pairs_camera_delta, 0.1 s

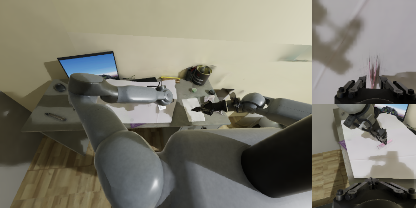R 229 39 737, -86 16 49, 20 -78 59, 0. L -64 -26 883, -34 7 94, -88 32 -34, 28. Camera 726, 10 -59 -80

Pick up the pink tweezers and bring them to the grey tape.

R: position x=+0 y=+0 z=+0 rotation rx=+0.0 ry=+0.1 rz=+0.0 | L: position x=-1 y=+4 z=+6 rotation rx=+0.0 ry=+0.1 rz=-0.2 grip=-1
